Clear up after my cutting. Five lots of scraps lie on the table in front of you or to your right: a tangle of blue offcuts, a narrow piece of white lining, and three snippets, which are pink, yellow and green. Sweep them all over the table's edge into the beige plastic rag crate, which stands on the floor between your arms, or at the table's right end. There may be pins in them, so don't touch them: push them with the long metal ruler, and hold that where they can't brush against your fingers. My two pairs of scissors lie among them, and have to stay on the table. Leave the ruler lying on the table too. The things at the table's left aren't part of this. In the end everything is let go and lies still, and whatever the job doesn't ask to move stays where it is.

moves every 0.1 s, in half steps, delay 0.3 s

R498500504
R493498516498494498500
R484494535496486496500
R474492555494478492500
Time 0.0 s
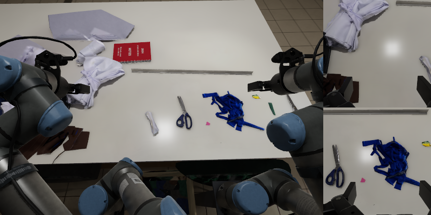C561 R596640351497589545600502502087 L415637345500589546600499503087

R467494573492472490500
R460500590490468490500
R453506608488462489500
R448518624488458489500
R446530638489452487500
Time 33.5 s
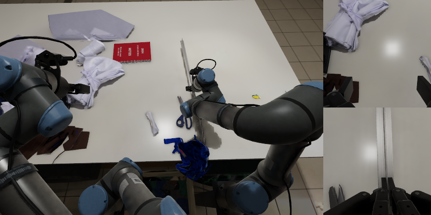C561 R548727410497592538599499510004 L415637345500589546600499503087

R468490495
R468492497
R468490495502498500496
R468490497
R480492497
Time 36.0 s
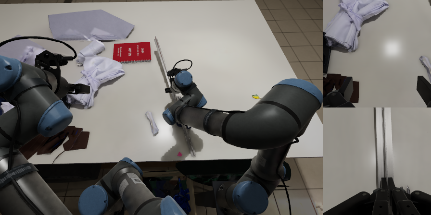C561 R515723406490591541597499526004 L415637345500589546600499503087

R466502490500494500496
R468502493500494500496
R478502495
R478504495500494498496
R474506493500494498496
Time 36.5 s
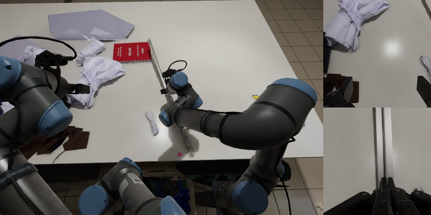C561 R507723404488590541595499531004 L415637345500589546600499503087

R468506491500492498496
R468506491498494500496
R468506491498494500496
R468506491498494500496
R468506491498494500496
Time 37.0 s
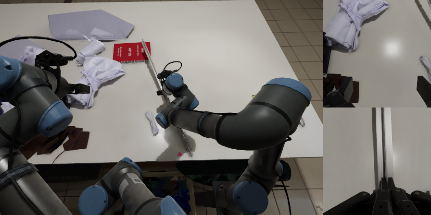C561 R502723402487590540593498535004 L415637345500589546600499503087

R470506491498494500496
R470506491500494500496
R470506489500494498496
R468506489500494500496
R471508487498494498496
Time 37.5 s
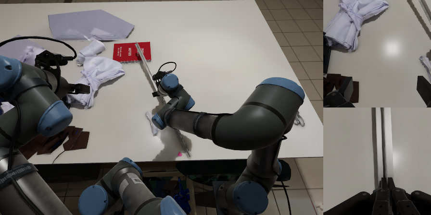C561 R495724400485591539592498540004 L415637345500589546600499503087

R471508487498494500496
R469506487498494498496
R470506489498494500496
R472506489
R475504487500496500496
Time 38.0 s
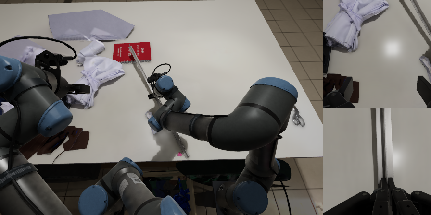C561 R488725397484591537590498544004 L415637345500589546600499503087

R473500483
R473496483502496500496
R473496483
R473494483502496502496
R473494483502496502496
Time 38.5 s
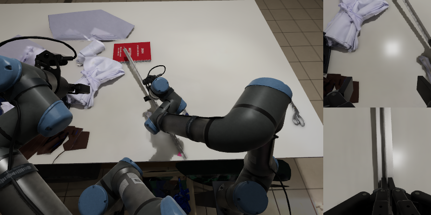C561 R482725394483591537589498546004 L415637345500589546600499503087

R473492483
R475494483502496500496
R483494487
R484494489
R484494489502498502496
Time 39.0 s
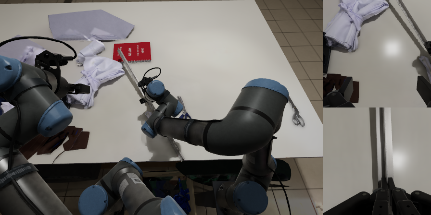C561 R476724390481591537587498549004 L415637345500589546600499503087

R483494487
R484494489
R486496489
R486496489502498500496
R488494491
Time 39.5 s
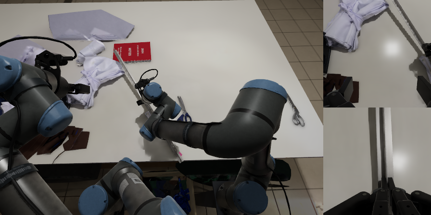C561 R472723387480590538586498550004 L415637345500589546600499503087

R490496494
R492498494
R492500494
R492500494
R494488498496500500496
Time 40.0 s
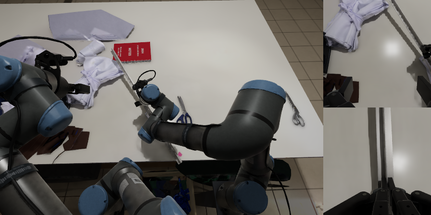C561 R469722385479590539586498551004 L415637345500589546600499503087

R496476502492500500496
R498472504492500500496
R500484504
R500494502
hold
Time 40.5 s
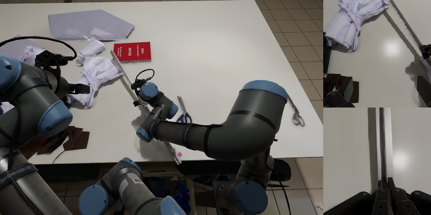C561 R468719384480591535586500551004 L415637345500589546600499503087

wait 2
R506498504
R530500511498496498496
R563500523496492496496
R599502532494488492496
R628502538494486490496
R653502537494484490496
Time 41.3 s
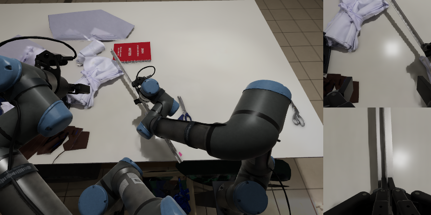C561 R473718387480592534585499553004 L415637345500589546600499503087

R671502530494482492496
R683500522492480492496
R692500513492478492496
R694500501492476494496
R691502487494476498496
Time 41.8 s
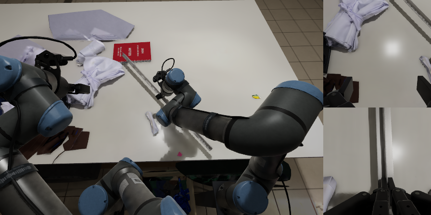C561 R508718394482595527577496564004 L415637345500589546600499503087

R681500474494478500496
R668500465494480502496
R652500459496480502496
R632500456498482504496
R612500455500484504496
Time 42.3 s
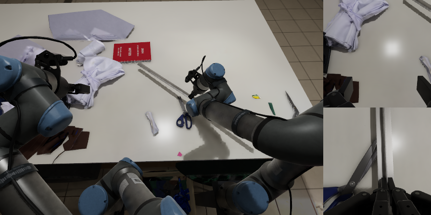C561 R551718392480596519564498577004 L415637345500589546600499503087

R588500460500488504496
R564502467500490502496
R537502480
R517502489
R504502496
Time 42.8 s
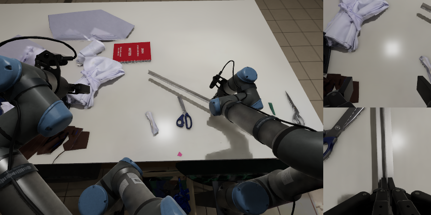C561 R575717383476596516554500584004 L415637345500589546600499503087

hold
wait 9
R500506504500490500496
R500512508500478500496
R500514510500472500496
R500512510500472500496
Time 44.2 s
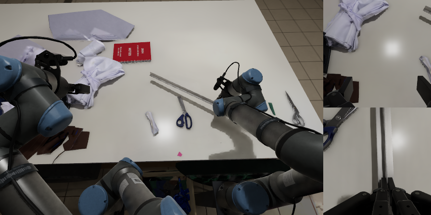C561 R577718381475596515552500585004 L415637345500589546600499503087

R500512510500472498496
R501512512500472498496
R501510512500472498496
R502510510500474500496
R500510510500472498496
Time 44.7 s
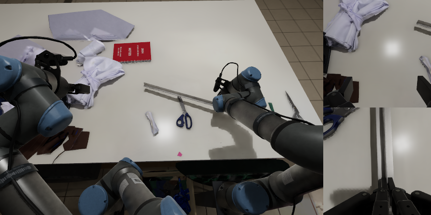C561 R577722383474596508531500595004 L415637345500589546600499503087

R502512510500472498496
R501512512500472498496
R502512510500472500496
R500518508502480496496
R500526504504486492496
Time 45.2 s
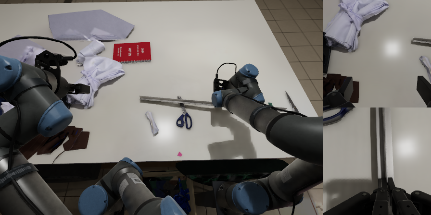C561 R578725385474596502509501600004 L415637345500589546600499503087

R500520502504496494496
R500508490502492498496
R499496478500490500496
R499496470500488498496
R497496468500492498496
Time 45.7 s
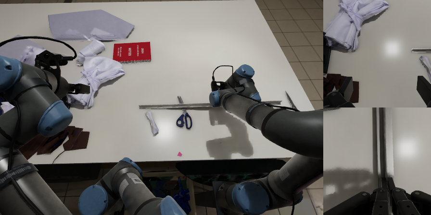C561 R578729385476597501499499600004 L415637345500589546600499503087

R499494470502492498496
R499492470502492498496
R499492482
R499492482500496498496
R499492478500494498496
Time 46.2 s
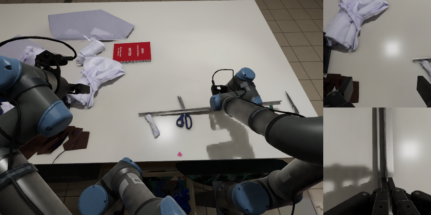C561 R578728378477597499491499600004 L415637345500589546600499503087

R499494480
R501496480
R501496476502496500496
R501494482
R501494482502494500496
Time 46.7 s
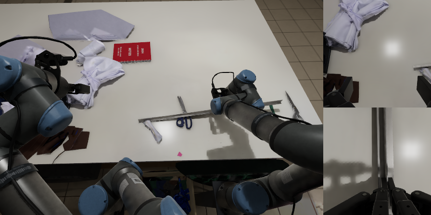C561 R578727373479598498488499599004 L415637345500589546600499503087

R501496478500494498496
R501496480
R501496480500494498496
R503498478502494500496
R501498480
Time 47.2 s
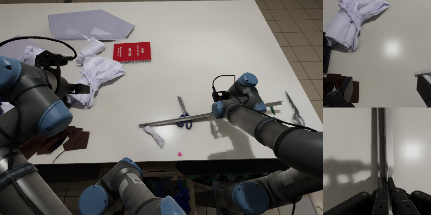C561 R578727368479598497484499599004 L415637345500589546600499503087

R501498482502496500496
R501496478500494500496
R503496480
R503498480500496500496
R503498478502496500496
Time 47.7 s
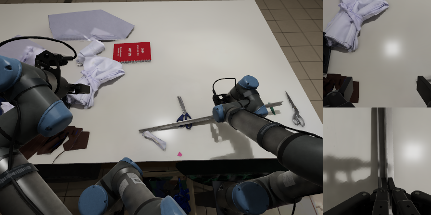C561 R579727363479598497480499598004 L415637345500589546600499503087

R503498482
R503498482502494500496
R503502478500494500496
R503500480
R503504482500496502496
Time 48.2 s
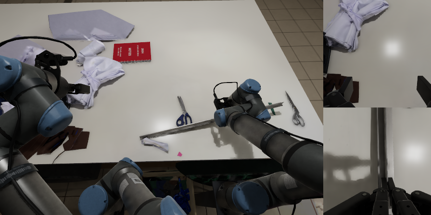C561 R580727359480598496476499597004 L415637345500589546600499503087

R505508480500494502496
R505508482
R505504482500494500496
R505502478502494502496
R507508472500492502496
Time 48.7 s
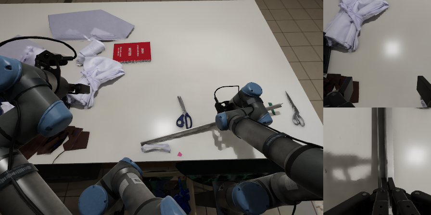C561 R581729353479598494472499596004 L415637345500589546600499503087

R507514476500494504496
R509518478500494504496
R509520476500494504496
R507518476500494504496
R507520476498494504496
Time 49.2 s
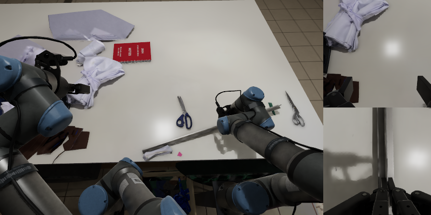C561 R582731348477597493467499595004 L415637345500589546600499503087

R505514484500496504496
R507506484500494502496
R507500482
R509498476500494500496
R507498478500494500496
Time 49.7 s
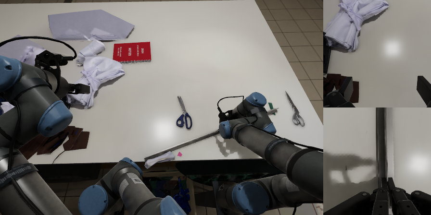C561 R584735343475596491463499593004 L415637345500589546600499503087

R505498486
R505498488500496500496
R507500488500496500496
R507498486
R504486492
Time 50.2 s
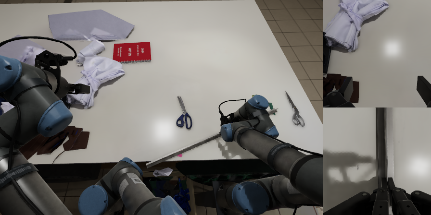C561 R585735339475596490459499591004 L415637345500589546600499503087

R502474496500498500496
R500466502
R500464504498498500496
R500474504
R500486504
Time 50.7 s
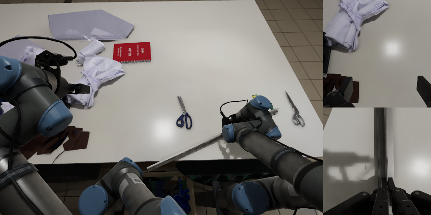C561 R586732336475596489457500590004 L415637345500589546600499503087

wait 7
R504500500500504500496
R520500505500512500496
R546498510500522500496
R571498515500532500496
R595498514500544498496
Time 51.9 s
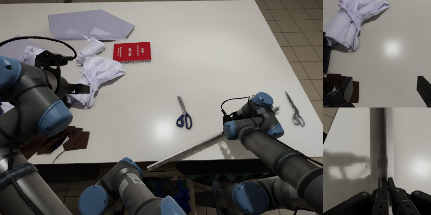C561 R587728337475596489459500591004 L415637345500589546600499503087

R618500511500554498496
R640498502500562498496
R657498489500566500496
R671498474498572500496
R680500456498576500496
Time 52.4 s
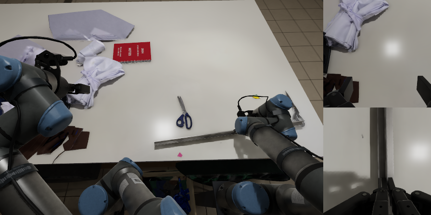C561 R610727340474596498494500600004 L415637345500589546600499503087

R685500436498580500496
R684500412500580500496
R679500394500580500496
R668502377500578500496
R652502365500576500496
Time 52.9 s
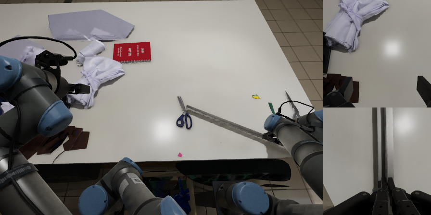C561 R652727328477596513553501585004 L415637345500589546600499503087

R635502354500570500496
R615502353500566500496
R594502360500558500496
R574504373500552500496
R555504392500542500496
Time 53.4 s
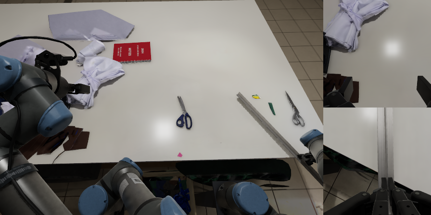C561 R686727298489596524591500541004 L415637345500589546600499503087

R538504418500532500496
R520502449500518500496
R509502478500508500496
R502502494
hold
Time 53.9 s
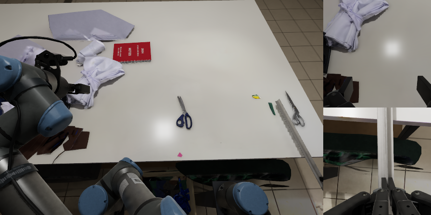C561 R698727275497596527599500511004 L415637345500589546600499503087

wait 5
R500512500498500500496
R500524500
R498534500496498500496
R496534500496498498496
R496534500
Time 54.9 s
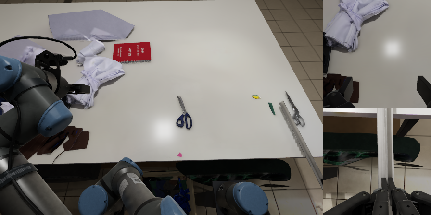C561 R699729274498597526600500510004 L415637345500589546600499503087

R498524500
R486512497
R474504497498498500496
R464500496
R466500498498496500496
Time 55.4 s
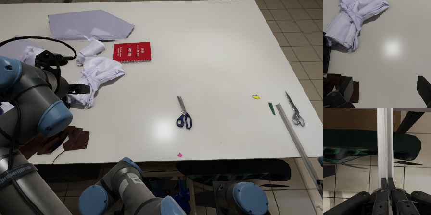C561 R698735274499597524599499511004 L415637345500589546600499503087

R466498496
R466500496
R466500496500496500496
R466500498
R476498499
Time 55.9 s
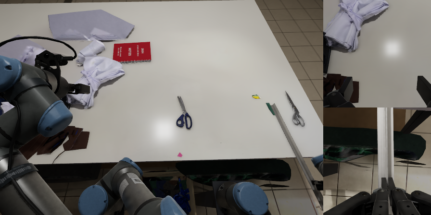C561 R691735273498597523599499512004 L415637345500589546600499503087

R476498499
R472500497498496500496
R464500496
R466500496
R466500496500496500496
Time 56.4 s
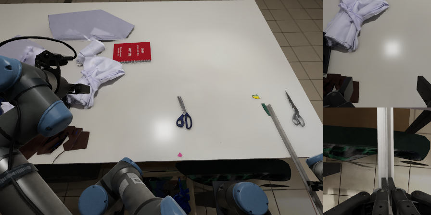C561 R685735273498597523599499514004 L415637345500589546600499503087

R466500496
R466500496500494500496
R466500496
R466500496498496500496
R464500496498496500496
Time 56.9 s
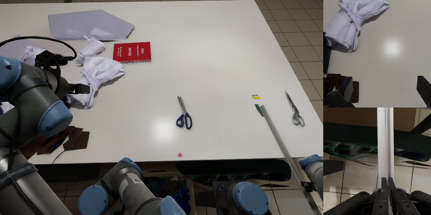C561 R677735272497597522598499517004 L415637345500589546600499503087

R466500494498494500496
R466500494
R466500494500494500496
R464500494
R464500494498494500496
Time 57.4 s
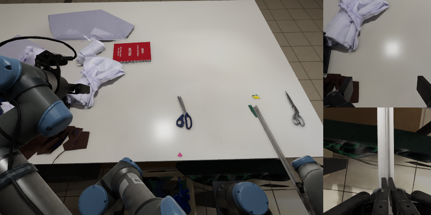C561 R670735271497598521598499521004 L415637345500589546600499503087

R464500494
R478500495
R476502495500496500496
R474502495
R470500495500494500496
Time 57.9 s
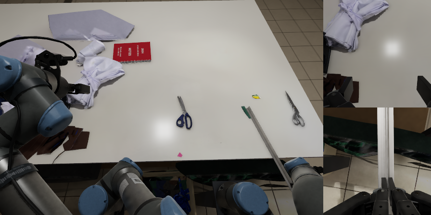C561 R663735270496598520597499524004 L415637345500589546600499503087

R472500495
R470500495498494500496
R472502495
R472500493498494500496
R470502493500494500496
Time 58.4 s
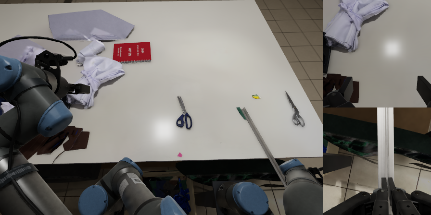C561 R657735269496598520596499527004 L415637345500589546600499503087

R474500493
R474502493500494500496
R472500493500494502496
R474502495
R474500495498496500496
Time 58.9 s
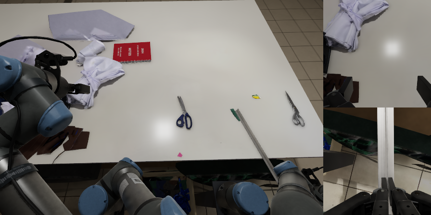C561 R652735267495598519595498531004 L415637345500589546600499503087

R472502493498494500496
R478500493498494500496
R478502493500494500496
R474502493500492500496
R468502491500490500496
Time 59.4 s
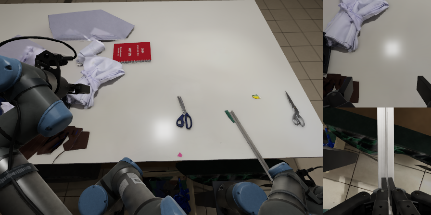C561 R646735266494598518594499535004 L415637345500589546600499503087

R468500491498490500496
R470500491498490500496
R472502489498490500496
R474502489500490500496
R474502491500490500496
